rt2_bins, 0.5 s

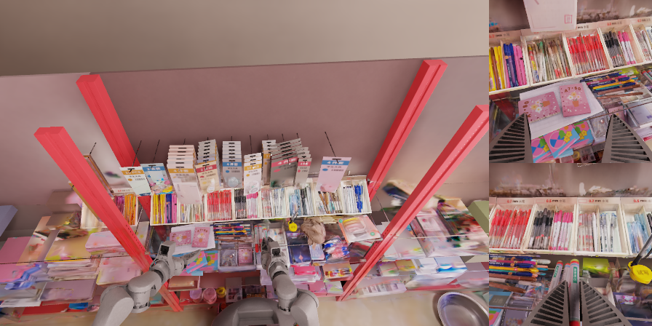R 509 -57 316, 86 9 -50, 10 -100 -1, 16. L 460 301 377, 72 -20 -67, -27 -96 0, 118. Camera -50 49 1421, 69 -2 -72, -5 -100 -2

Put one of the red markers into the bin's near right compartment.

0 92 159 128 129 117 150 254 128 128 128 128 128 128 3
